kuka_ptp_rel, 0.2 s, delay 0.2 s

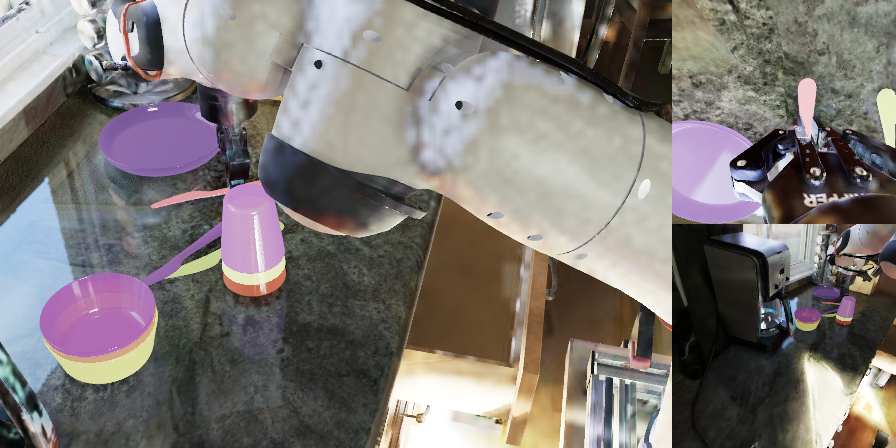R joints 18 59 -64 -94 59 115 -94, 580 -347 214, 0 0 -100, -52 85 0, 16. Camera 188 518 883, 22 -76 -62, -96 -28 0

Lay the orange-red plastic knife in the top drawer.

PTP_REL {A1 5.23, A2 -2.54, A3 -4.78, A4 -8.26, A5 0.43, A6 1.19, A7 6.32}
GRIP(0.0)
